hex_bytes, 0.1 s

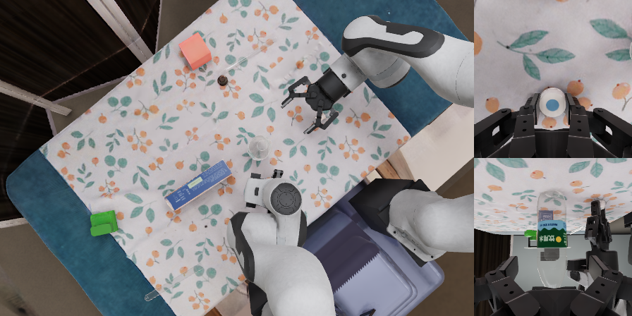R 159 1101 144, -71 34 -61, 65 -1 -76, 85. L 109 1225 -58, 0 100 1, 16 -1 99, 30. Camera 1247, 0 100 3, 100 0 0

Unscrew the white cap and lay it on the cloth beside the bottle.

800800800800800800000800800800800800800FEC
